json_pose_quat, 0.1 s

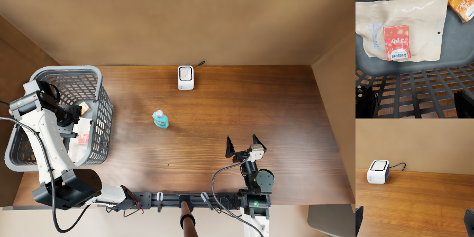R 248 -239 184, 99 10 -5, 10 -99 0, 104. L 291 439 240, 12 13 -98, 99 -5 11, 82. Camera 68 27 885, 36 1 -93, 0 -100 0
{"right": {"position": [0.248, -0.239, 0.184], "rotation": [0.035, -0.724, -0.037, -0.688], "gripper": 0.104}, "left": {"position": [0.291, 0.439, 0.240], "rotation": [0.006, -0.720, -0.688, -0.089], "gripper": 0.082}}

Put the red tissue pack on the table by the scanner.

{"left": {"position": [0.279, 0.467, 0.184], "rotation": [0.028, -0.716, -0.697, -0.032]}}
